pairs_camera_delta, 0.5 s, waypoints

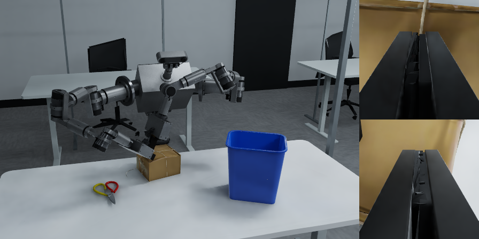R -128 168 1727, 52 41 75, 74 23 -63, 0. L -140 145 1781, -33 93 13, -53 -30 80, 1. Base. Camera 870, 0 -94 -34

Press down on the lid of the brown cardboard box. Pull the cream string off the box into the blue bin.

R: position x=+1 y=+1 z=+2 rotation rx=-0.2 ry=+0.0 rz=+0.6 | L: position x=+4 y=-16 z=-2 rotation rx=+0.2 ry=+0.4 rz=-0.6 grip=-1 | base forward=+0 left=+0 turn_left=+0.0
